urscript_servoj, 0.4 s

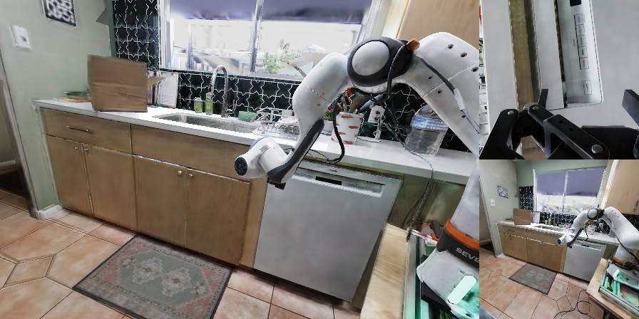R joints -4 48 6 -101 -84 98 59, 594 -228 -114, -4 -97 -26, 1 26 -97, 87. Camera 179 633 247, 60 -73 -34, -75 -66 10
servoj([-0.0691, 0.8359, 0.1109, -1.7611, -1.4637, 1.7108, 1.0382])
rq_move(4)

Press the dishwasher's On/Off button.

servoj([-0.1298, 0.9015, 0.0925, -1.7035, -1.5256, 1.7602, 1.0345])
rq_move(178)
